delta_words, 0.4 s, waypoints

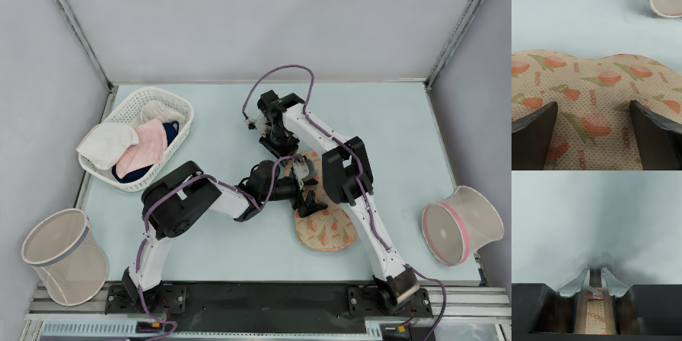R 68 949 592, -7 99 7, 68 -1 74, 14. L 154 894 452, 96 20 19, 22 -10 -97, 78. Camera 963, -2 86 51, 100 2 0

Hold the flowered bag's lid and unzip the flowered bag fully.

R left 16 up 6 near 31 tipnear 1 ccw 13 tipleft 1 close 1 L left 9 down 27 near 9 tipnear 3 tipleft 4 open 1
